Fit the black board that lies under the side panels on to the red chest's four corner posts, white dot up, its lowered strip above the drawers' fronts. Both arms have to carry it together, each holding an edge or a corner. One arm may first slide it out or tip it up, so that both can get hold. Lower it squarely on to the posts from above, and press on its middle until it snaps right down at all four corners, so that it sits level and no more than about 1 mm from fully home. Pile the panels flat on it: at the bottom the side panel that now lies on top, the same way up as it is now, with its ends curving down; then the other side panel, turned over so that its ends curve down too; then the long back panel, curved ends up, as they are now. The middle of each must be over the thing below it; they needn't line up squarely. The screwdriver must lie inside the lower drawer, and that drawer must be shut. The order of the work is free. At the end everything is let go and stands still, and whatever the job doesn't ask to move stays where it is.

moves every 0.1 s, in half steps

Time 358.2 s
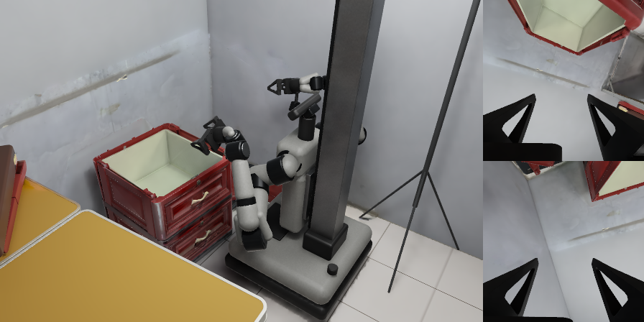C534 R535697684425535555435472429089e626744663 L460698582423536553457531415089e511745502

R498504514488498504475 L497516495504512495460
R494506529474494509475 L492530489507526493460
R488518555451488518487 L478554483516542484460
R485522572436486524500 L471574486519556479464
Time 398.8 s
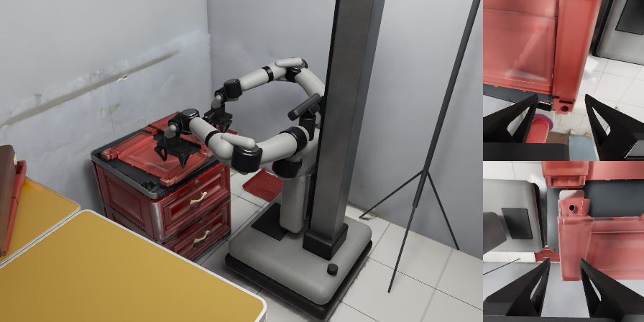C534 R476731637499600503417498555049e553666658 L436729582497600509588507453081e504675514

L524504513483530497500
L512502504490514500500
L504502502496506501500
L500500500
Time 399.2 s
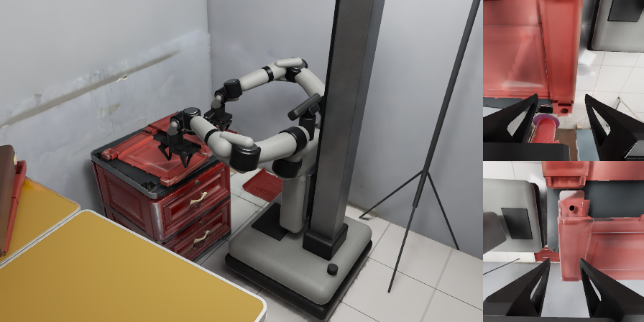C534 R476731637499600503417497555049e553666658 L439730583499600503583503445081e503674515

hold
hold
hold
hold
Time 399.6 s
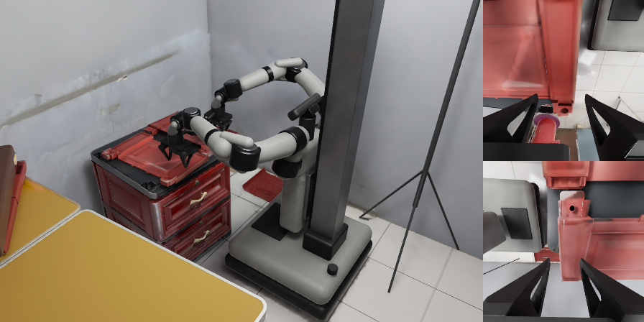C534 R476730636499600503416497555049e554666658 L439730583498600503583503444081e503675515

hold
R500500500500500500505 L500518500497500500500
R500498500500500500505 L500536500
L500548503496498498500
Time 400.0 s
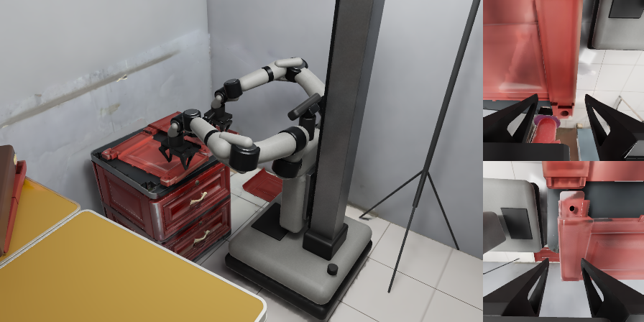C534 R475730636499600503416497555053e554666658 L439733583499600502583502444081e502675515

L498552501494496499500
L497548502494496499500
L500546503
L498528501
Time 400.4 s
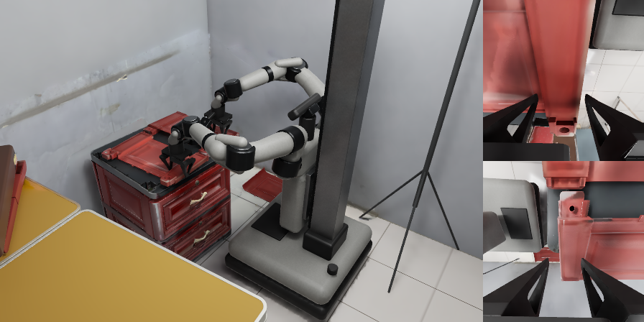C534 R475730636498600503416497555053e554666658 L438742583500600499584499445081e499676517

L498512501
L497502502498500501460
L497500502498500501460
L497500500500498500460
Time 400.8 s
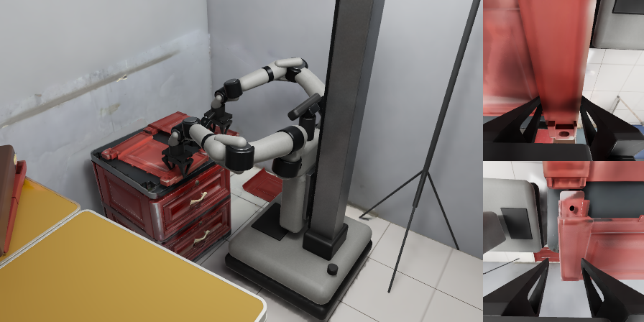C534 R475730636498600503416497555053e554666658 L439743583500600498583499445059e499676517

L497502500501498502460
L500502500500498500460
L498500501500498500460
R500498497498494504500
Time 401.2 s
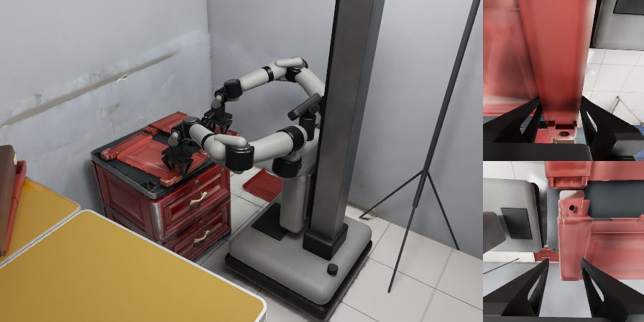C534 R476730636498600503416497554053e554666659 L438743583499600498584499446059e499676517

R500494497497488507500
R499490496496480512500
R499486496494474516500
R500484493492468523500 L500480500
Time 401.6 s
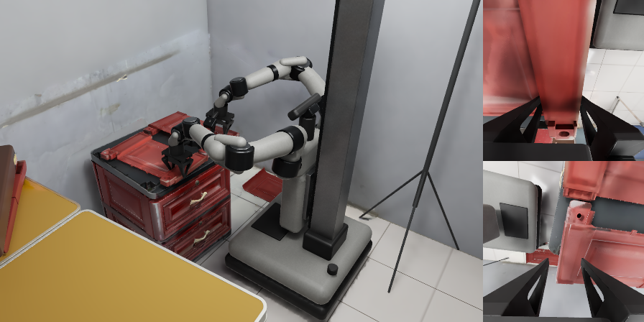C534 R476729634492600500409493542053e558666661 L438743583499600498584499446059e499676517

R498482497493464527500 L500458500
R498486497492460530500 L510440503506496498490
R498488497493458532500 L513428508513488498490
R499490496493458535500 L528422512522476489490
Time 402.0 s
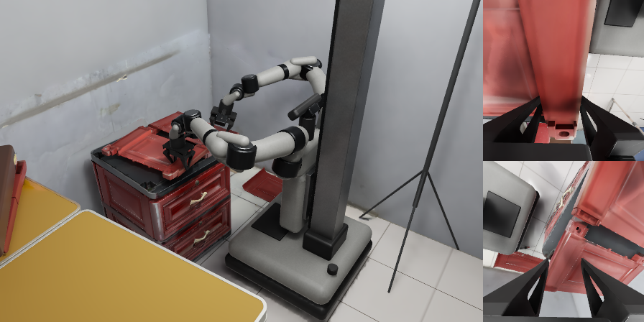C534 R476726631471595488405472510053e571670670 L442734585505600502587497450059e501675516

R498490494494458536500 L540424508530468481490
R498494494495458538500e551542540 L551416506537464473490
R498496494495460538500e543542536 L555406505540464469490
R499502496494460536500 L560390504542466470490
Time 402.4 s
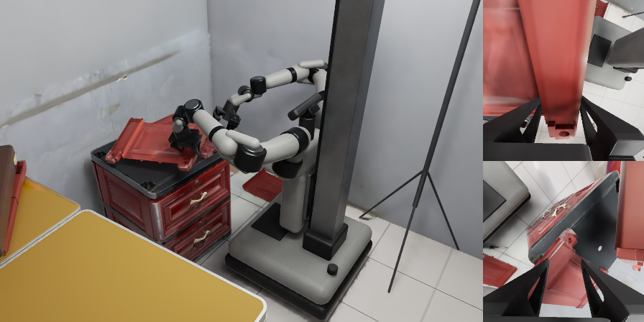C534 R475724628453584473417447481053e581677677 L453718587523593529594486470059e507673512

R501500494497460537500 L560382504544466471490
R504500492497460537500 L563378499544468469490
R505500489498460538500 L565378498546472468490
R507502493498462538500 L567380494545476463490
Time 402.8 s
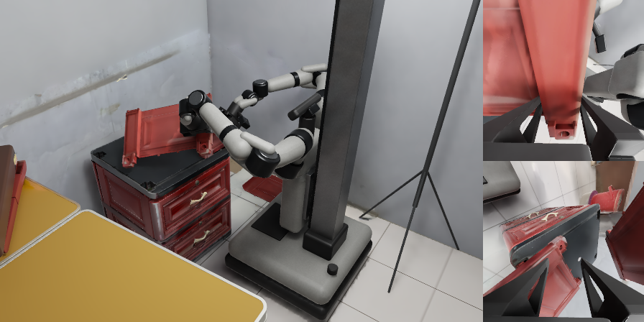C534 R476724625443569456443428460053e586683681 L467696589535572560593467484059e516673507

R513504491498460538500 L567380491544480461490
R517502493499460540500 L566384485543486460490
R518504494501462539500 L569386483543490457490
R521504495501462539500 L564394476540494452490
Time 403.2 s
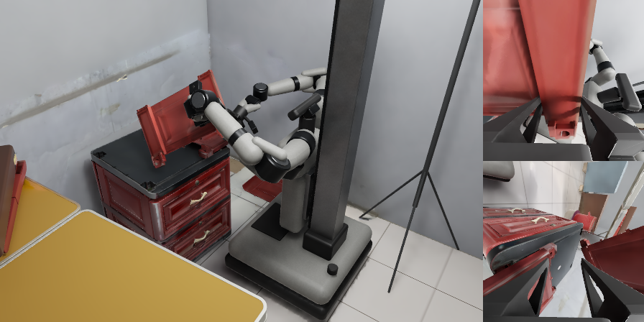C534 R480724622442553438481417447053e587689683 L481675587547538580580443480059e523675503

R522504497499460537500 L562402473537498452490
R524506500498464536500 L552420473534502448490
R523508498499466533500 L547432474533506447490
R523506498500470527500 L529450479528508450490
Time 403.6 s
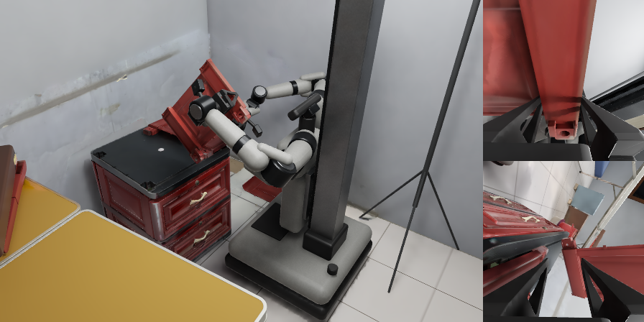C534 R484724622448540424516417446053e586696686 L492661583557500582553423464059e527677501

R521504495500474524500 L518458484529508455490
R517502496498480518500 L507470493527506466490
R513502494498484514500 L502482496523504477490e511496495
R507500495499492508500e497530510 L502488499513502491490e508492497
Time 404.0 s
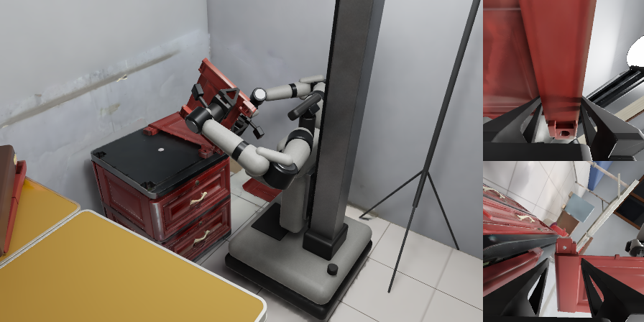C534 R487725622453534418532421448053e586700688 L495656583559477578534420450059e528678500

R504498495e497524507 L497492495508500494490
R500504497 L491500494
R500506500 L499492496
L501490494
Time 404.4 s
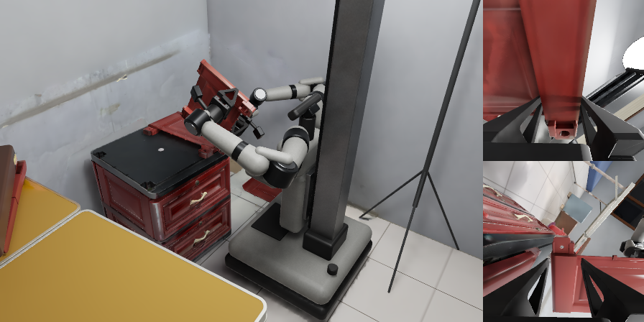C534 R487724621454533418534421449053e586702688 L493657583557474578532420450059e528677500

L502490496
L502492496
L503494498
L502496499
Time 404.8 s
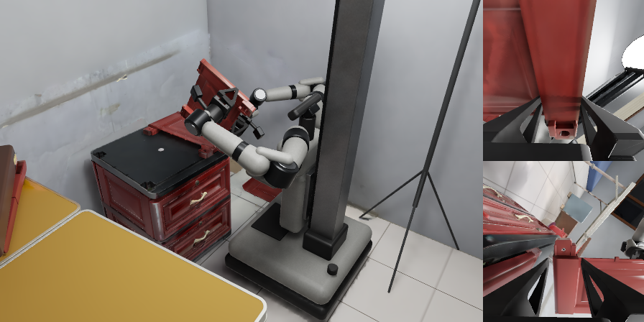C534 R487725622453533418533421449053e586702688 L493656582557474578532420449059e529678500

L502496499
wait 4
R492506486
R484512474497500500500
R481516467
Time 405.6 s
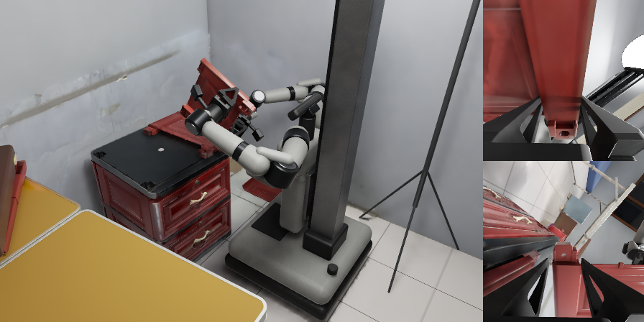C534 R486726619454533417534421449053e584704689 L494656582557473577533421448059e529678500

R478518469e470544506
R478516469e472544505
R478512469
R480508468
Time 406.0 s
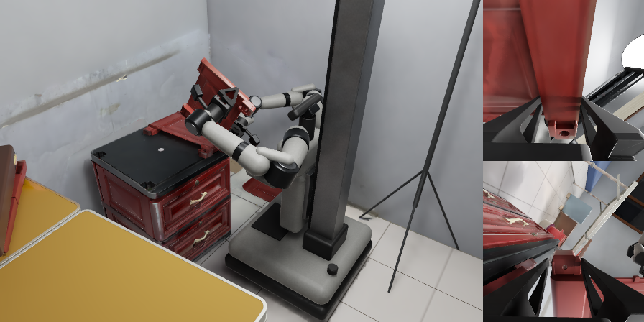C534 R483729612455532417533420451053e578711690 L494656582557473577533421448059e529678500

R479510471
R486508483
R489504498
R493504507500504500460
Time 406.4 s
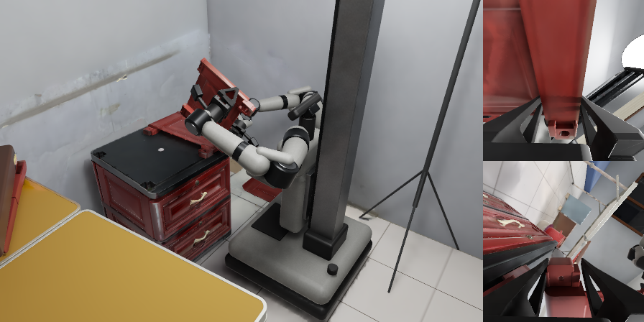C534 R481730608455532416534420451047e574714689 L494656582557473577533421448059e529678500

R493504507500504500460
R495504506500504500460
R495500503498502501471
R497500502498502501471
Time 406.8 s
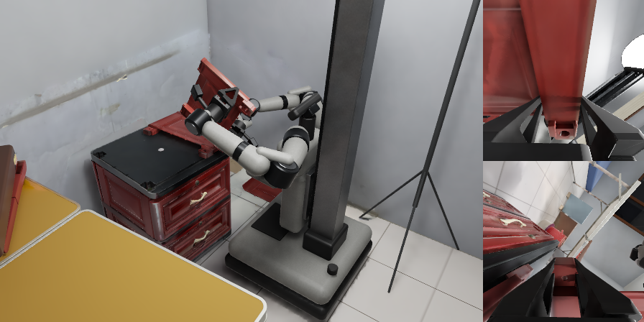C534 R481730608454532417533420450029e575714689 L494655582557473577533421448059e529678500

R497500502500502500471
hold
hold
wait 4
L500502500500500500519
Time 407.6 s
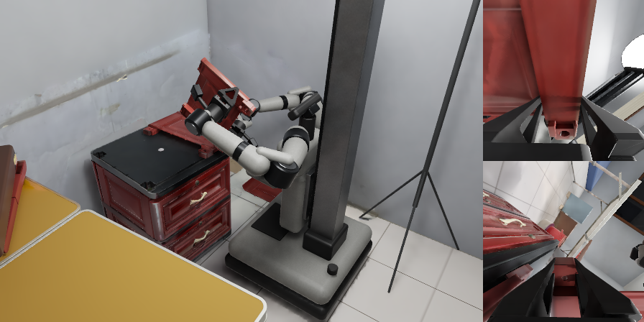C534 R480730608454532417533420450029e575714689 L494655582557473577533421448059e529678500

L500502500500500500519
L500502500500500500518
hold
hold
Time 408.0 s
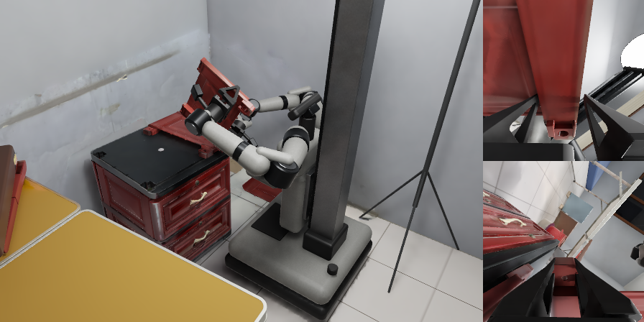C534 R480730608454532417533420450029e575714689 L494655582558473577532421448076e529678500

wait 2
L485500493500496497500
L471500484502492496500
L454500474504488492500
L446504469503486490500
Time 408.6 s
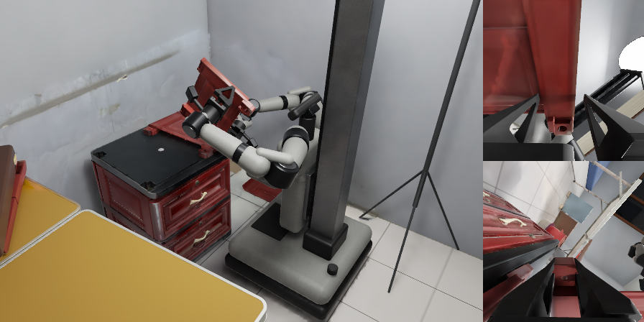C534 R480730608454532417533420450029e575714689 L488654578553470579534422448076e528678500

R495494503497506495490 L443516479498486494500
R489488508492514489490 L443526489492486499500
R476478517483528480490 L442550512481490508460
R467476523481536474490 L442566532473492517460
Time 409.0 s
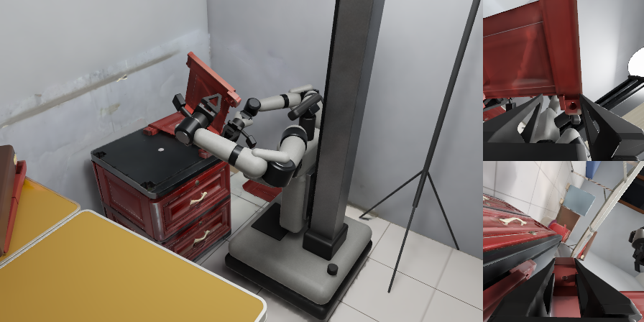C534 R477728611446531422518413454029e576711689 L477661577545478586541419458053e525677501

R465474523482542468490 L441576545466496522460
R465474523484544464490 L438580544465498523460
R466480522489544461490 L435582544466500524473
R469486522494544460490 L435582546466500524490
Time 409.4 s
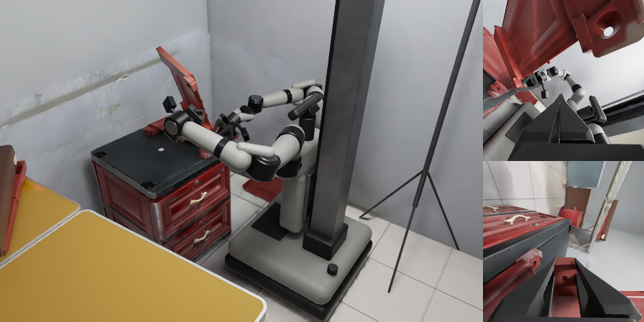C534 R469724616433540438480409463029e578704688 L465677585545507589556420478000e514675505

R476488517495542459490e495442486 L432578546464502526500
R480490517497540458490e488440484 L434578545464502526500
R484490519500540458490 L434578549465504527500
R487490516498538460490 L436578551465504527500
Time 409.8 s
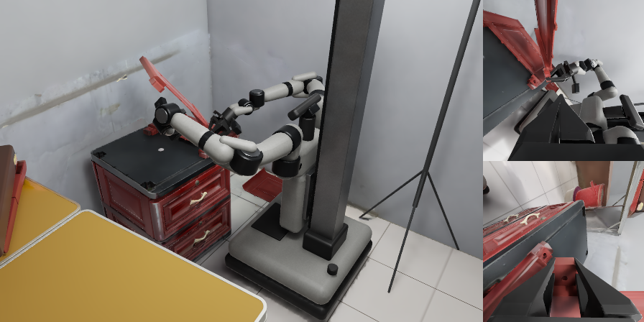C534 R466724620433561457442421478029e576694685 L451692593541537583571429497000e502676513

R493492517497538458490 L436572555465506527500e419522545
R493488517495538459490 L439572559464506528500e418528551
R495484521497538461490 L443584561463506524500
R501486519495538459490e466452473 L444590562463506524500
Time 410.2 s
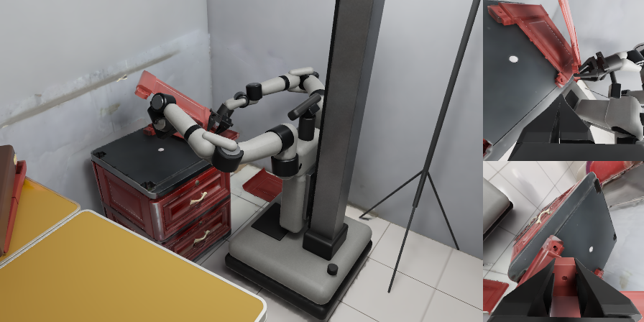C534 R466725624444577470419441498029e571688683 L440704602533562571583445509000e489679521

R507484517494538460490e465454468 L444572567465508527500
R509486516494540460490 L444564567466506529500
R512488513493540459490 L449564570466508529500
R513484511492540461490 L451568569466508529500
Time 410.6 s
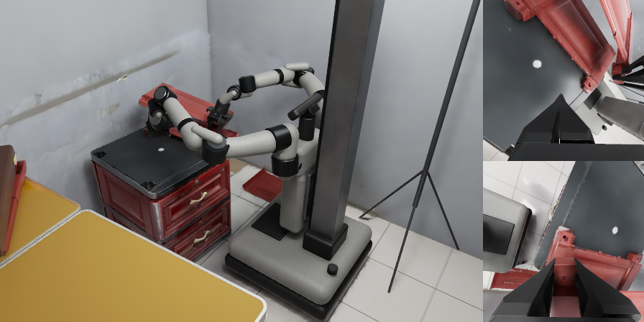C534 R470724629467592479408474531029e563679676 L426720615519585550594469517000e478683538

R513480508493536466490 L451566569465508530500
R513482505492534469490 L452564571466508532500
R512486504495528476490 L462556567470508531500
R508490501497520482490 L467552560474508529500
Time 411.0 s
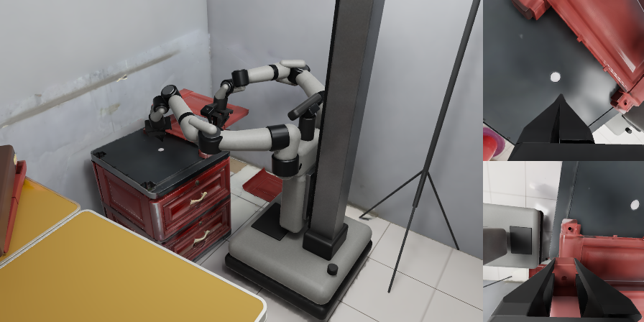C534 R473722631483596480415495552029e558675671 L416732627501596528598494517000e474685555

R504496499499510491490 L473544541480504520500
R500498500 L482540530487504512500
L494538516495502506500
L496544505
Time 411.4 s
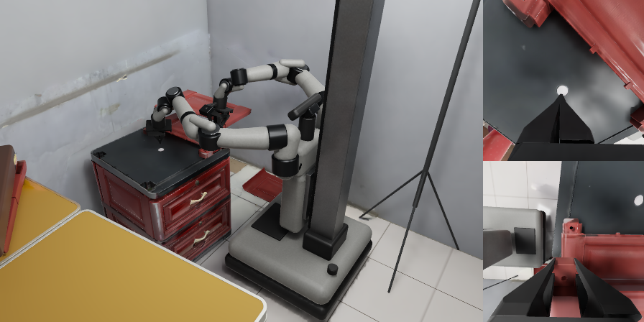C534 R473721631485597480416498554029e557674670 L413739632493598521599504515000e473688563

L502542499
L500532497
L502520499
L503516500
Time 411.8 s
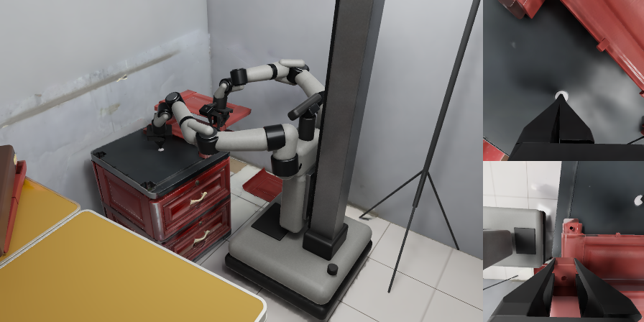C534 R473721631485597480416498554029e557674670 L413745632493598521599504515000e472691563

L502518499e501498502
L500516497e502498503
L499518498
L499520498
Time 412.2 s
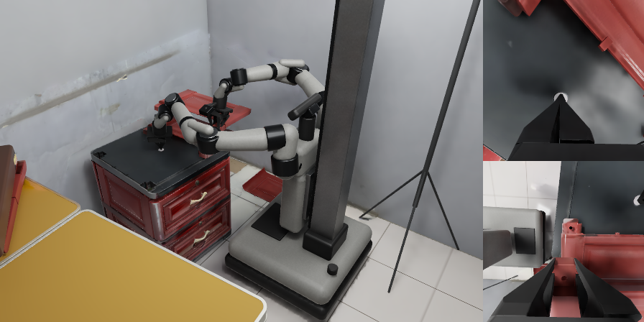C534 R473721631485597480416498554029e557674669 L413746632493597521599504515000e472691563

Re505490494 L502524499
Re504490492 L502528499
L503534498
R496498498 L504538495
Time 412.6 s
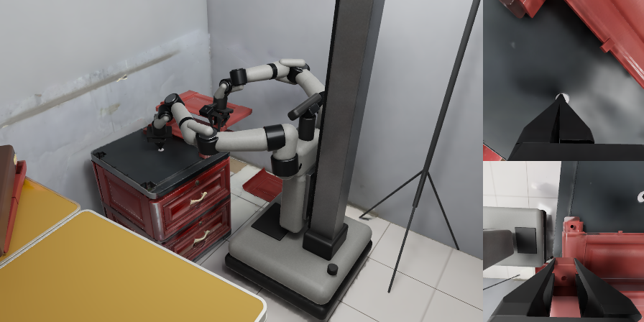C534 R474722631486597480417499555029e557673669 L412746633491597522599505516000e472691562

R497498500 L504536495
L504536492495500496500
L503536490495500496500
L504534492495500496500
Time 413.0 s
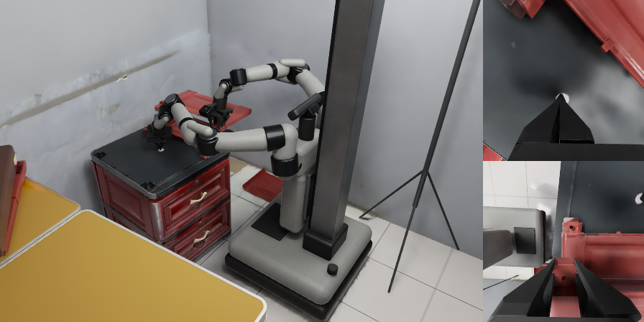C534 R473722631485597480416498555029e557673669 L412746633491597523599505515000e472692562

L504534492495500496500
L504534492495500496500
L504534492495500496500
L504534492495500496500
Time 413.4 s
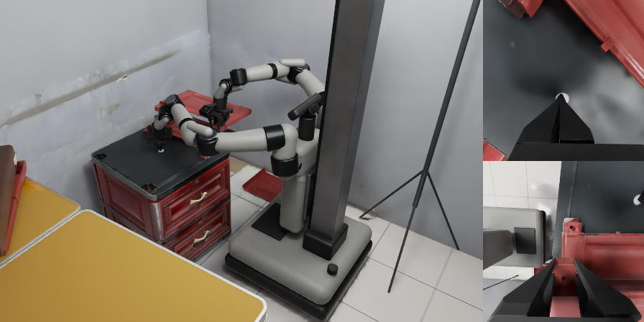C534 R473722631485597480416498554029e557673669 L412747632492597522599505515000e472692562

L504528495
L504528495
L504528495
L503528493
L504528495
L504528495
L504528495
L504528495
L504528495
L504528495
L502500496498500497530
L502474496499500498530
L507448485498498497523
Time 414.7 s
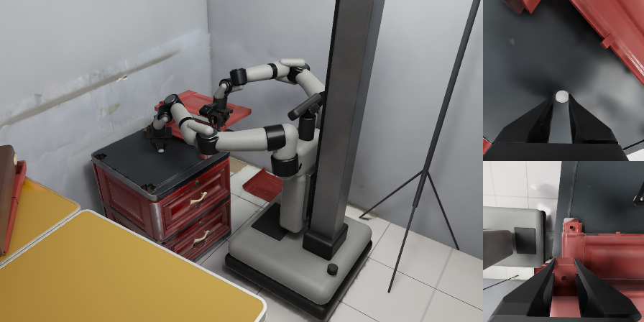C534 R473722631485597480416498554029e557673668 L413745631494598521599503515026e473690561

L507426475496496498505
R486504488 L516436422488486494500
R474508474 L529462379482480488500
R461514456502500496490 L538480350481476484500
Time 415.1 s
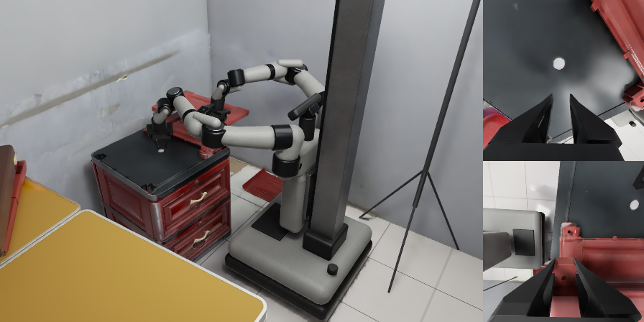C534 R470722628485597480416498554029e553673667 L418736615499599511597499523028e478680555

R456518448503500493490 L547484349482476481500
R451516449504502495490 L564486359486480480500
R455516444 L574486369489484481500
R466522456502500496490 L592498378490488480500
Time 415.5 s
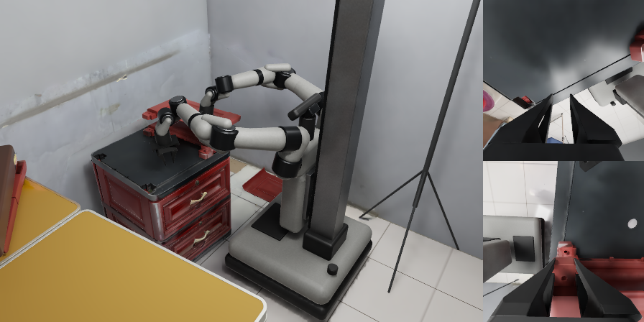C534 R460725618487597481416499554029e541675659 L431736587513599500593488535028e488673539

R472528468 L604506387490490480500e574468425
R484534484 L618518406492496479500e573476431
R489538495e485510489 L619526422494502477500
R498540501499504496490e491508494 L629538443494508475500
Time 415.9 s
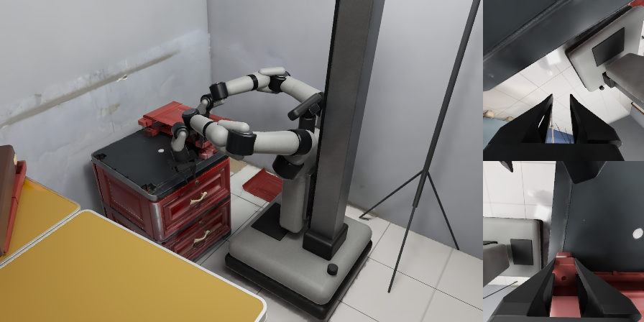C534 R457731614488598483416499555029e537677656 L455741568529596493590476537028e500670525

R500534500 L633552449491510470500
R496528498 L629568464491508463500
R500534497 L622580472490506455500
R503524498 L602606474493498446500e454528515
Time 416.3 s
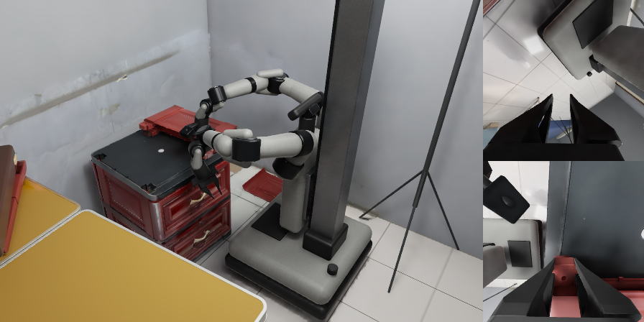C534 R456736615487598483417499556029e535679657 L480756561553583487581453534028e502673521

R505514497 L586628473495490437500e425548529
R503504498500500497521 L553642482503476442500
R503504498502500499521e503490493 L542650490512468445500
R502502496499500498519 L522654499521452453500
